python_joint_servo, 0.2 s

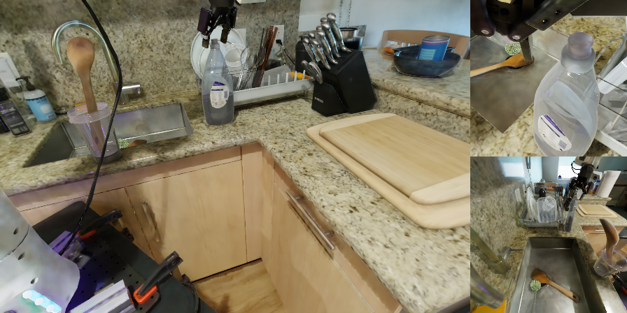R joints 16 21 -19 -87 28 105 -102, 662 98 261, -1 35 -94, 100 4 1, 89. Camera 54 -431 363, 66 52 -55, 59 -81 -6
arm.servo_j([0.286, 0.362, -0.323, -1.526, 0.489, 1.829, -1.781])
arm.gripper.move(0.089)

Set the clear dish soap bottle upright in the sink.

arm.servo_j([0.287, 0.361, -0.325, -1.531, 0.481, 1.830, -1.780])
